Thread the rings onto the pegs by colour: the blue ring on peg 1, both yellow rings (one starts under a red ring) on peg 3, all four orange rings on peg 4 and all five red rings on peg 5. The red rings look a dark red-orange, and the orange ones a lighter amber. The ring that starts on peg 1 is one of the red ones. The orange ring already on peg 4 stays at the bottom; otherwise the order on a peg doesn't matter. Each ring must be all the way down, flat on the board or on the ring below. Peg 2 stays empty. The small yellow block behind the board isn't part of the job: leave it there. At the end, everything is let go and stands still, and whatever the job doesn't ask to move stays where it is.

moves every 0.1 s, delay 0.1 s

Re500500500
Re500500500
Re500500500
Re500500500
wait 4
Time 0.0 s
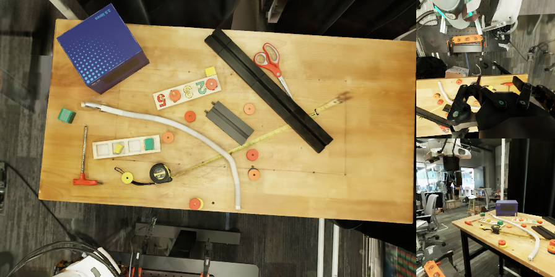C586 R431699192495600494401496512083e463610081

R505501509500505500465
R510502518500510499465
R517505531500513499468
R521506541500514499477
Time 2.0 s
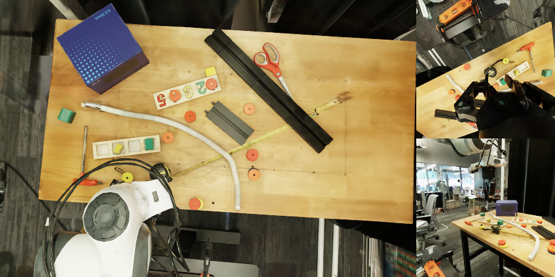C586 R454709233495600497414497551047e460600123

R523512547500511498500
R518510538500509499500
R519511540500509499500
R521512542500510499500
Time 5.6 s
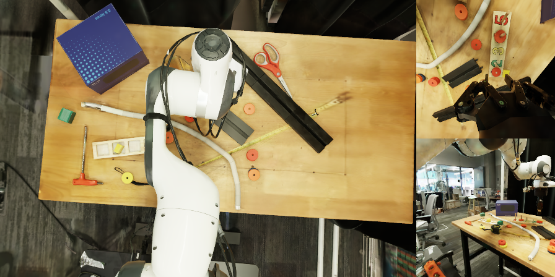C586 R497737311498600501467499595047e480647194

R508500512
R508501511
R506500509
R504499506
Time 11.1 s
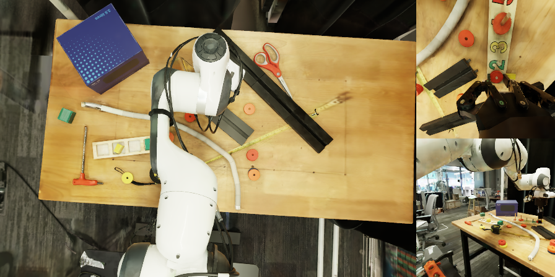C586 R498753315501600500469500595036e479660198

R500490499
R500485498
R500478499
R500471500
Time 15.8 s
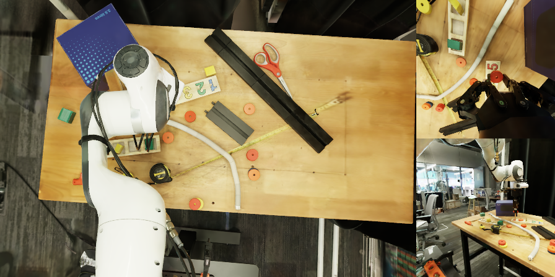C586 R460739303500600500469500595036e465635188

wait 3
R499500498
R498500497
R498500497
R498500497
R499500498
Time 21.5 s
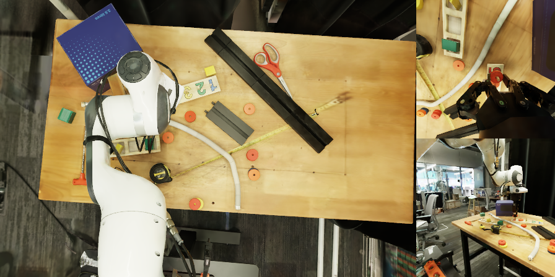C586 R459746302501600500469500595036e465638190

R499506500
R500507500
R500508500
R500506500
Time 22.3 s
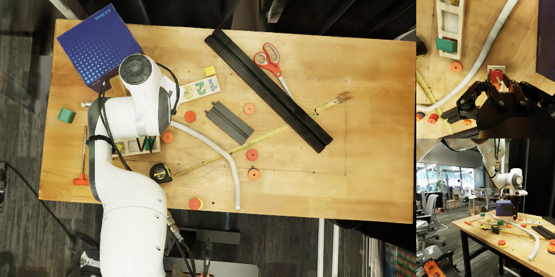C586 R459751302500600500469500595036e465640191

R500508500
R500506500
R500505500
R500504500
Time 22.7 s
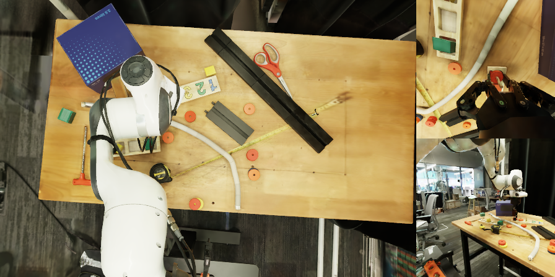C586 R459753302500600500469500595036e465640192

R500503500
R500503500
R500503500
R500503500
R500503500
R500503500
R500503500
R500503500
R500500500499500500518
R500498500499500500518
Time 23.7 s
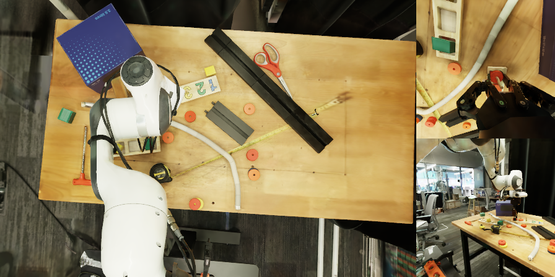C586 R459753302500600500469500595036e465641192

R500484500499500500518
R500468500499500500512
R500452500
R500440499
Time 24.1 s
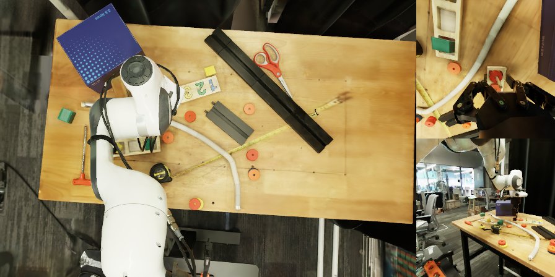C586 R459752303500600501469499595054e465640191

R513445488498497500500
R525456479498493501500
R532469473497490501500
R538484466497488501500
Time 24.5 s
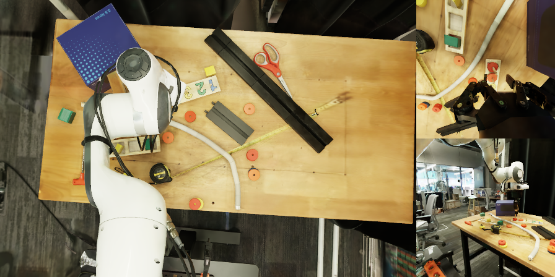C586 R463740303501600502467498594054e466635188

R540493463497487501500
R535497465498487502500
R530507469499486502500
R524513473499486502500
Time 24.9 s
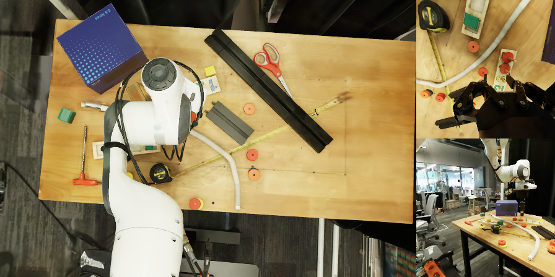C586 R475741296502600500457501590054e470631185

R516514477500487502500
R508514483500491502500
R503512487500494502500
R499505492500496501500
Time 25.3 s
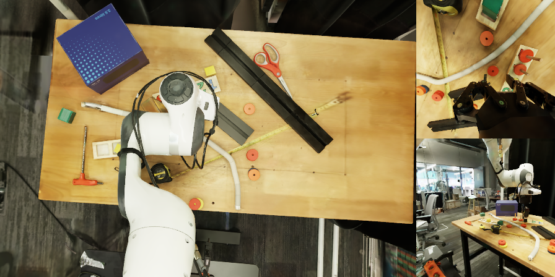C586 R482749291501600500449501586054e473630184

R498505495500497501500
R499505498500497501500
R499506499500497501500
R499504500500497501500
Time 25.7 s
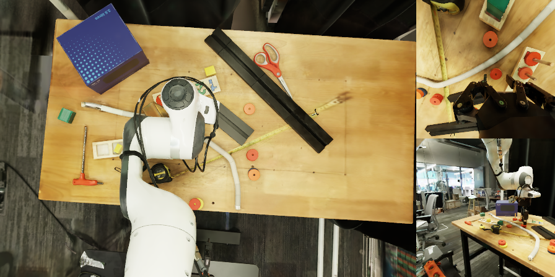C586 R482752289501600500448501585054e473630184

R499503501
R499503501
R499503501
hold
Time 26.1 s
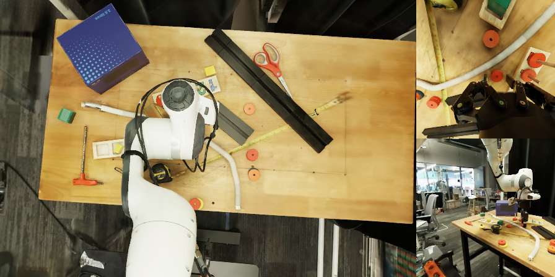C586 R482755289501600500448501585054e473631185

R499501501
R499501501
hold
R500497501
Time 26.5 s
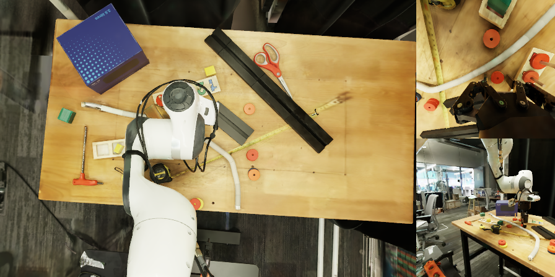C586 R481757289501600500447501585054e473632186

R500495501
R500495501
R500495501
R500495501
R500495501
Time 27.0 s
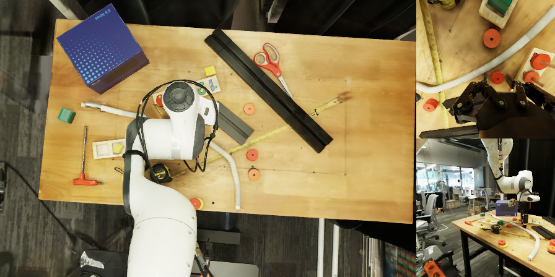C586 R481757289501600500447501585054e473632186

R500495501
R499495501
R499495501
R499496501
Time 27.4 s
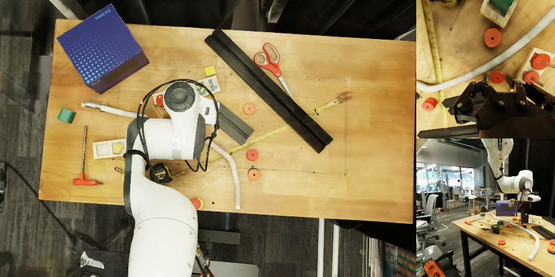C586 R482757289501600500446501584054e474632186

R499497500
R499498499
R499499498
R499499498
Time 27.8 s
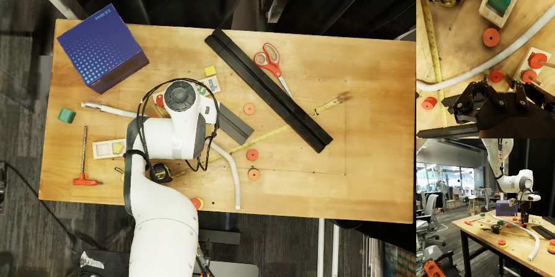C586 R481756290500600500446500584054e474632185

R500500498
R500500498
hold
hold
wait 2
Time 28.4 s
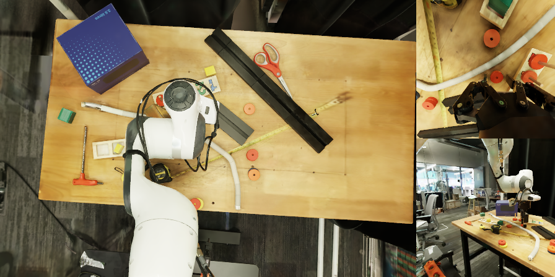C586 R481756289500600500445500584054e474632185

hold
R500500500500501500460
R500500500500501500460
R500500500500501500460
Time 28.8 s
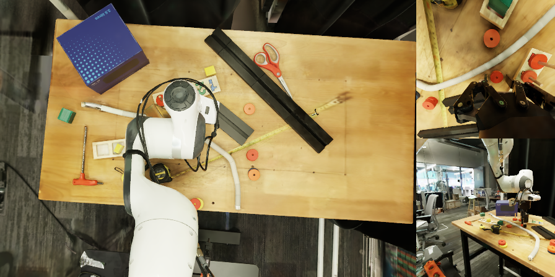C586 R481756289500600500445501584046e474632185

R500500500500501500460
R500500500500501500464
R500500500500500500464
R500496499500500500464
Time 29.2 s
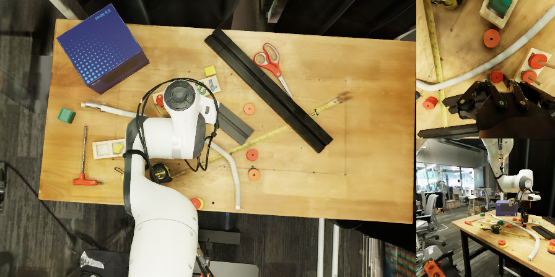C586 R481756289500600500445501584036e474632185

R500492499
R500485499
R500478499
R494465502500506500490
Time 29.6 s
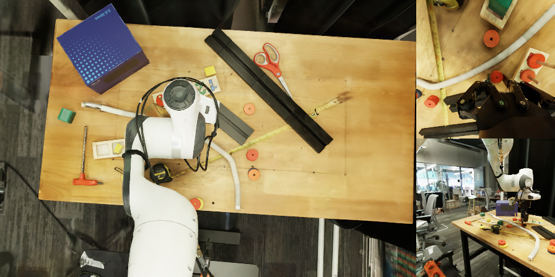C586 R481754289501600499446501584036e474631185

R487454506500511501490
R471451515500514501490
R456452523501516501490
R453469525501515501490
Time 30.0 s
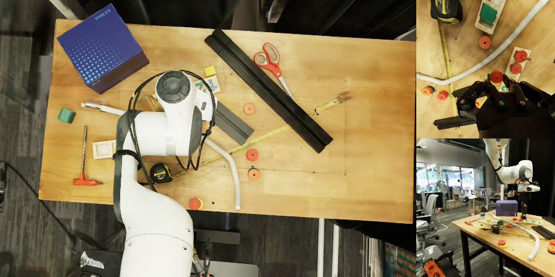C586 R478741291501600499454501589036e472628182

R457486523500512501490
R468500520500510501490
R478508519500508501490
R485511518500507501490
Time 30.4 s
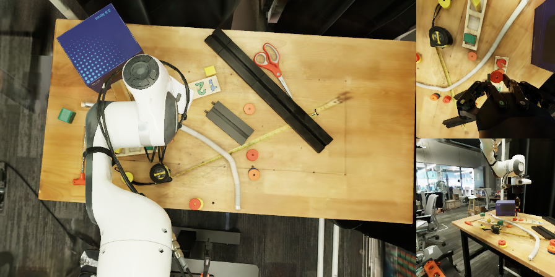C586 R465733296501600500465500594036e467628182

R490511515500505501490
R491511513500503501490
R491511512
R490511511
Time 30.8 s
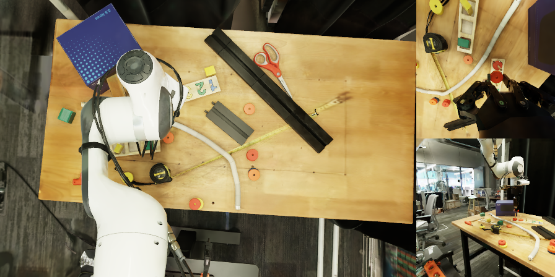C586 R463734299501600500469500595036e466630184

R490512511
R490512511
R491512511
R493511509
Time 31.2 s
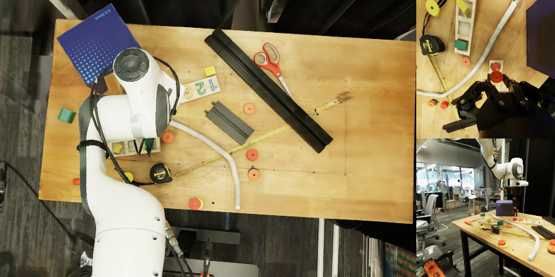C586 R461735300501600500469500595036e465632186

R495509508
R496508507
R497507506
R497506506
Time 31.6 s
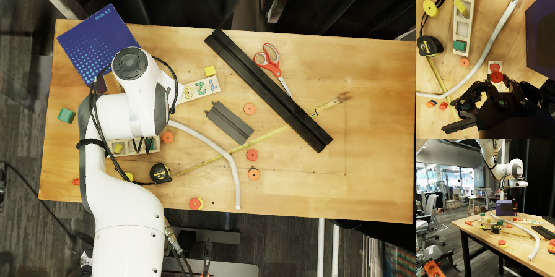C586 R460737301501600500469500595036e465633187

R497506506
R497506505
R497505504
R499503502
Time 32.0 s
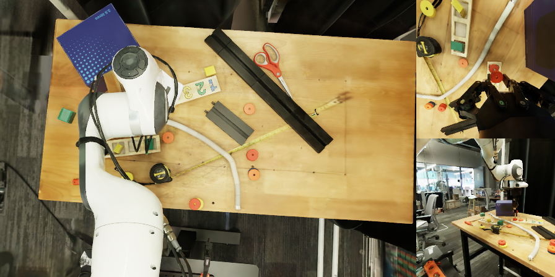C586 R459737302500600500469500595036e464634187

hold
hold
R501498500
hold
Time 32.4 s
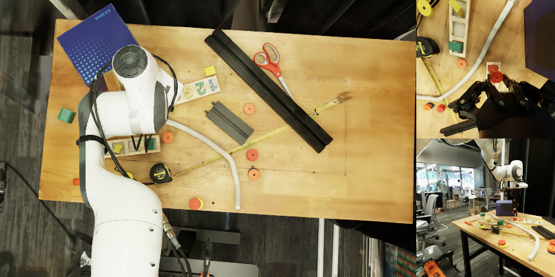C586 R459738302500600500470500595036e464635188

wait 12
R500500498
R500500498
R500501498
R500501498
R500501498
R500502498
R500502498
R500502498
R500502499
hold
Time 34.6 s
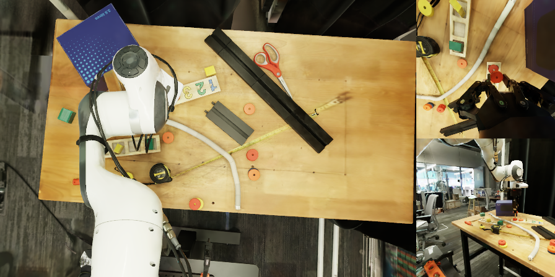C586 R459739302500600500469500595036e464635188

R500501500
hold
R499501501
hold
R499501501
R499501501
R499501501
R499501501
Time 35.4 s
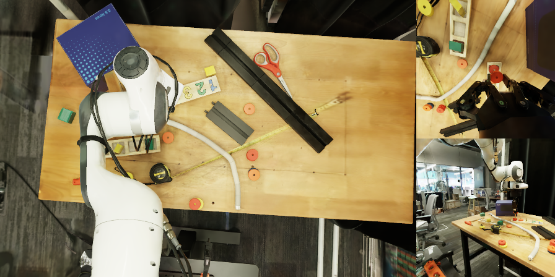C586 R459739302500600500469500595036e464635188

R500501500
R500501500
hold
R500501500
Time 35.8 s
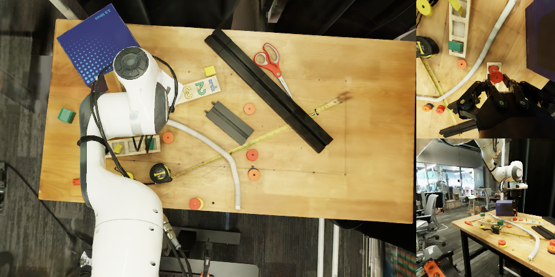C586 R459740302500600500469500595036e464635188

R500501500
R500502500
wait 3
R500502501
R500502501
R500502501
R500502501
R500503501
R500503501
R500503501
R500503501
R500503501
R500503501
R500504501
R500505501
R500505501
R500507501
R500509501
R500512501
R500515501
R500516501
R500515500
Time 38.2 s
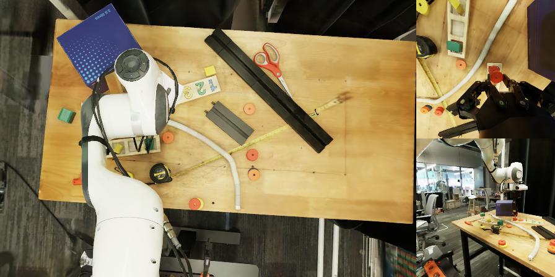C586 R459742302500600500469500595036e464635188

R501511501
R501506501
R501505501
R500506500
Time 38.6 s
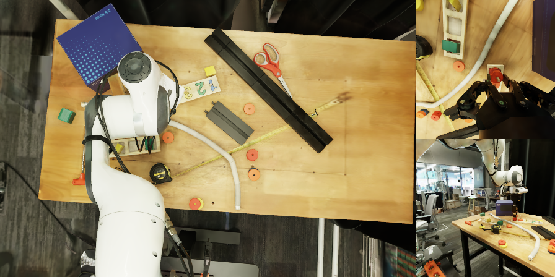C586 R459747302500600500469500595036e464637190

R500506500
R500507500
R500508500
R500507500
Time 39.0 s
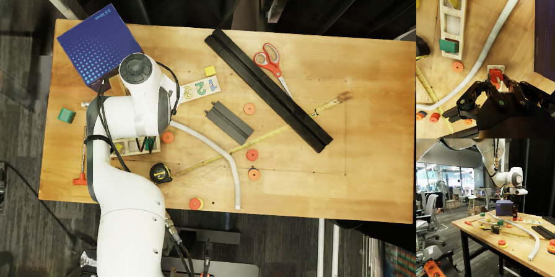C586 R459749302500600500469500595036e464638190

R500505500
R500504500
R500503500
R500503500
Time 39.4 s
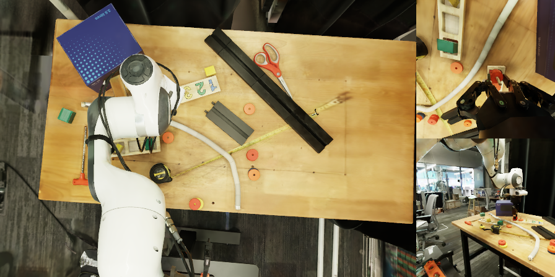C586 R459750302500600500469500595036e464639191

R500503500
R500503500
R500503500
R500503500
R500503500
R500503500
R500501500500500499518
R500499500500500499518
R500487500500500499518
R501473500500500499512
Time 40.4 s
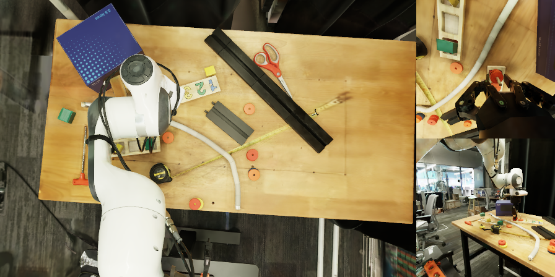C586 R459751302500600500469500595046e464639191

R501460500
R501449499
R503452482498496499500
R505460466498491499500
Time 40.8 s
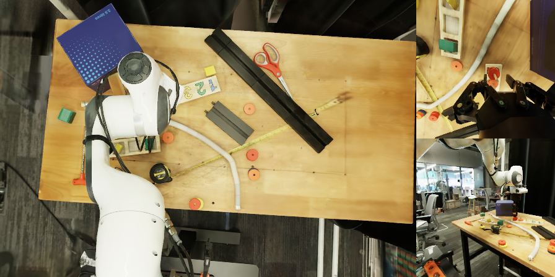C586 R459747303500600502469498595054e464638190

R507469451497487499500
R507478455497490499500
R508485451498489500500
R509490449499488500500
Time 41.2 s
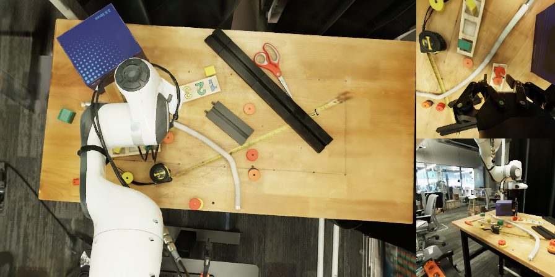C586 R460739295500600500460500592054e465629184

R510494444500486500500
R508493454500489500500
R507500456500488499500
R506507459501486499500
